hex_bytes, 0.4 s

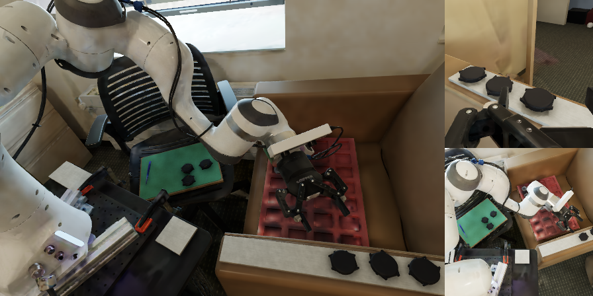R 124 527 263, 32 23 -92, -94 0 -33, 84. Camera 545, -13 71 70, 98 19 0

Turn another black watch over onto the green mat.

7F880480F7FC81D8030C0
